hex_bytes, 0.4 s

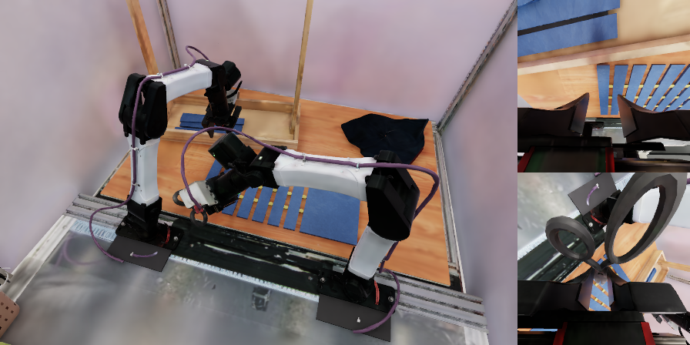R -133 653 444, -72 69 -3, -50 -49 72, 26. L -132 708 756, 5 98 17, 96 0 -28, 60. Camera 810, 0 77 64, 100 0 0

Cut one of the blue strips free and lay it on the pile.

81B82B80778F878795FFF800800800800800800548
